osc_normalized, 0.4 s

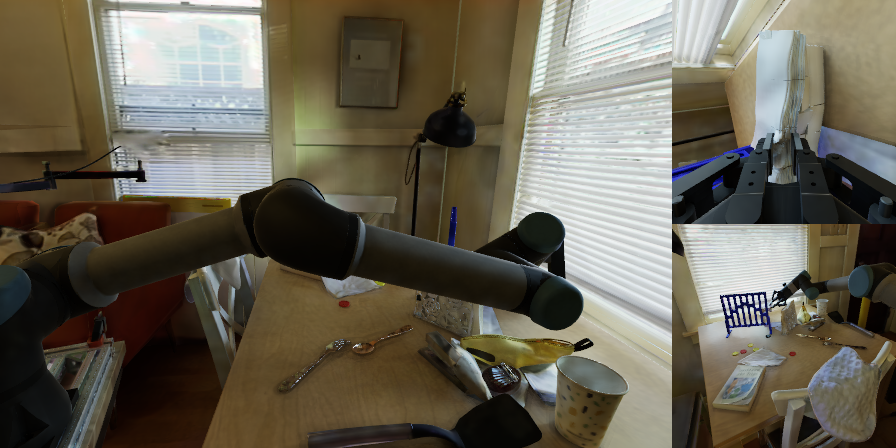R 1006 34 126, 53 60 -60, -40 -45 -80, 16. Camera 277 -524 443, 38 89 -23, 92 -39 2

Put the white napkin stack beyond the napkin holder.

[-0.170, -0.185, -0.175, -0.279, 0.250, -0.002, 0.99]
